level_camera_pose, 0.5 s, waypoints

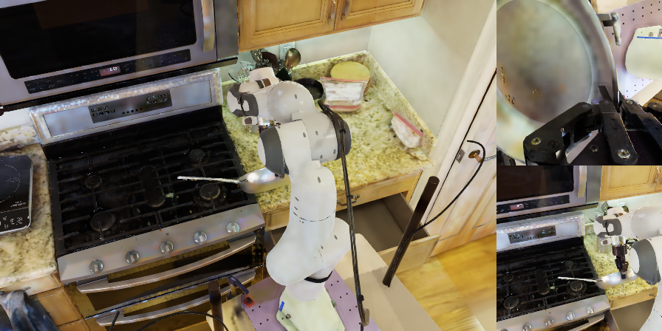R 98 1276 1050, 17 80 -57, 20 -60 -78, 8. Camera 1556, 0 76 65, 100 0 0
R524819512517580443520440422008

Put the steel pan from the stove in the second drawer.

R576825506513573433519432429000
